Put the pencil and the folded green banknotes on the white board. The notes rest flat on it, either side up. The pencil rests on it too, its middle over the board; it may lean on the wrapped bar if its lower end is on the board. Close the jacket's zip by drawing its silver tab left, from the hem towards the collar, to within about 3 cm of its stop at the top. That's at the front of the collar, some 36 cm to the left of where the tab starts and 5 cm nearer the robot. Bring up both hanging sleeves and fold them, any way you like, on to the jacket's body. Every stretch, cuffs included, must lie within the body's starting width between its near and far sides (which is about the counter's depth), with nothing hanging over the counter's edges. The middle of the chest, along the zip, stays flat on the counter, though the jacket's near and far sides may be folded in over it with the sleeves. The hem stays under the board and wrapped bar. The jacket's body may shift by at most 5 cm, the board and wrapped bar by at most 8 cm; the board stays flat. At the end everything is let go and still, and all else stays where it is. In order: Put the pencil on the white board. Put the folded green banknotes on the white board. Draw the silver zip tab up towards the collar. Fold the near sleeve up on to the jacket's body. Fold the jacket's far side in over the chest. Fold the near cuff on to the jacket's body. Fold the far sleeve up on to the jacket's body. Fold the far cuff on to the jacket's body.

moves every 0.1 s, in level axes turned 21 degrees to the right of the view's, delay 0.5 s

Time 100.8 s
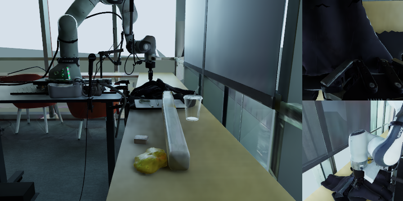C539 R466646534501600499465502594030e420497468

R515506507
R512506506
R509506504
R507506504
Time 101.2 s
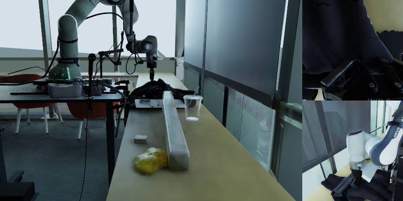C539 R468646535501600499465502594030e421498468

R506506503
R506506503
R506506503
R506506503
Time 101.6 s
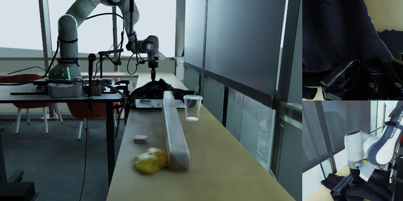C539 R470646536501600499465502594030e422499468

R506506503
R503487501501500502525
R500468500501500502525
R490462491501500502523
R476459483501500502513
R473466482
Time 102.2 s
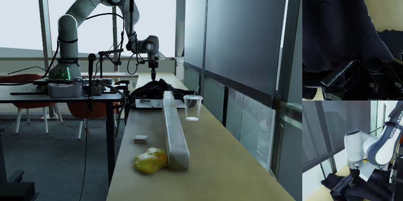C539 R470646536501600499465502594030e422499468

R463475475
R458482470
R458487471
R456493471
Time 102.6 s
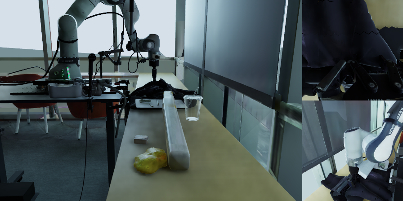C539 R471641535502600499466501594055e421496466

R457497473
R460498475
R470495482
R476494484
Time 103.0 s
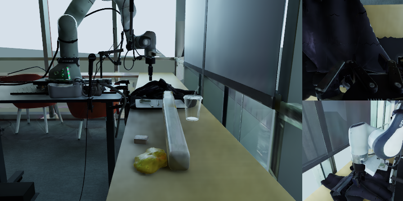C539 R464638530500600498465502594055e417490464

R480494486
R481494487
R482494488
R484493490
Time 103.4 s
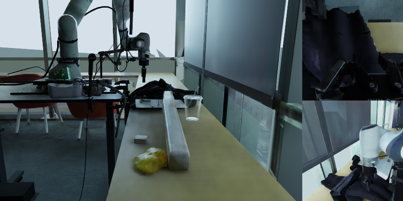C539 R453642522498600499465501594055e415487462

R486492491
R488491492
R488491493
R488491493
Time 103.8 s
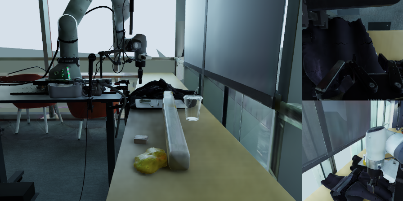C539 R448644519498600499465501594055e414487463

R490490494
R492489495
R494488496
R495487497
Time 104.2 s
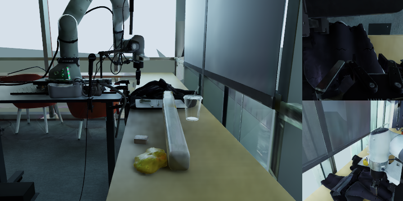C539 R446646518498600499465501594055e413487463

R496488497
R497491498
R498495498
hold
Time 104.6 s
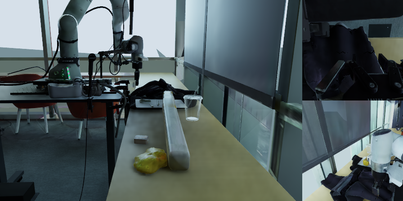C539 R444646517498600499465501594055e413486463

hold
R501503501
R501503502
R501503502
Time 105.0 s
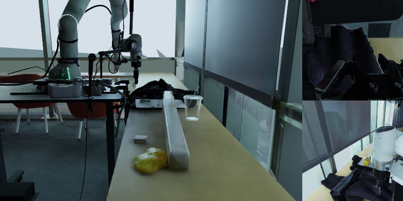C539 R443643516500600500465500594055e411484462

R501503502
R501503502
R501503502
R501503502
R501503502
R501502502
R502502502
R501501502
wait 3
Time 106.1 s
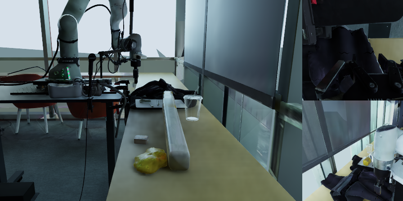C539 R443643515500600500466500594055e410483462

hold
R501507487500497500506
R502515474500494500506
R502516472500494500506
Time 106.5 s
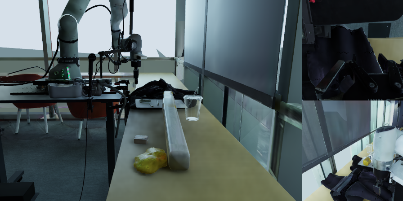C539 R443643516500600500466500594055e411484462

R501519467500494500500
R500519469501494501500
R499514476501495501500
R498515484501496501500
R497515491
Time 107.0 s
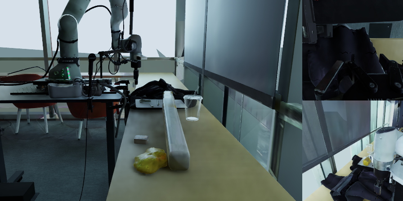C539 R444645513500600499463501593061e412485462

R497516495
R497516497
R499515498
R500511499
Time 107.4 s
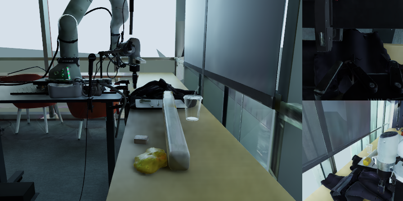C539 R444651506500600499459501591061e415488463

R501509500
R502509500
R502509500
R502510499
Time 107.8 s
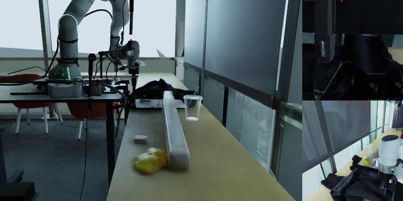C539 R443656504499600500459500591061e417491464

R501509499
R501507499
R501505499
R501504499
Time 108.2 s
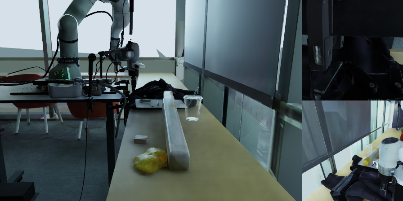C539 R443658504499600500458500591061e418493466

R501504499
R500504499
R500504499
R500504499
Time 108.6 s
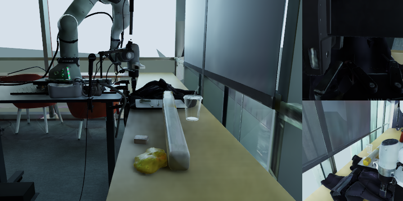C539 R443660504500600500458500591061e418494467

R500504499
R500504499
R500504499500500500460
R500504499500500500460
